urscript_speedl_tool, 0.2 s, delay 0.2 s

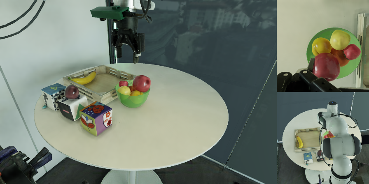R -36 175 558, 0 100 0, -74 0 67, 88. Camera 387, 2 49 87, 100 -3 0

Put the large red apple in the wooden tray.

speedl(in_tool([-0.053, -0.028, 0.013, 0.00, 0.00, 0.00]), a=5)
rq_move(0)
